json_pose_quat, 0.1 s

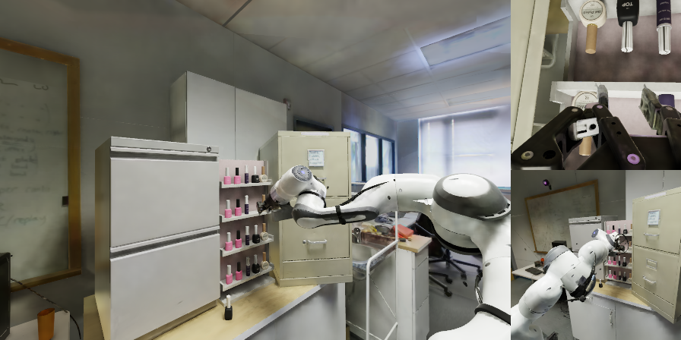R 765 -190 384, 83 -22 -52, 23 97 -3, 40. Camera 35 452 573, 77 -63 1, -63 -77 -1
{"arm": {"position": [0.765, -0.190, 0.384], "rotation": [0.486, 0.093, 0.866, -0.072], "gripper": 0.040}}

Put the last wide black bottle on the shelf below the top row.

{"arm": {"position": [0.749, -0.140, 0.336], "rotation": [0.488, -0.042, 0.871, 0.025], "gripper": 0.041}}
